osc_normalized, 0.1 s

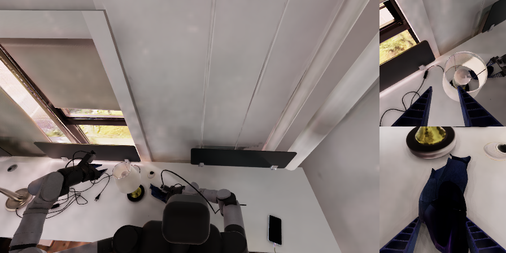R 372 173 24, 13 75 -65, 98 -21 -5, 65. L 358 462 457, 68 -31 -67, -49 -86 -10, 44. Camera -79 -41 1293, 68 3 -73, 5 -100 0

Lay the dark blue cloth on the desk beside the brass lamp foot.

[0.000, -0.003, -0.003, -0.003, 0.002, -0.005, -1.00, 0.000, 0.000, 0.000, 0.000, 0.000, 0.000, 0.14]
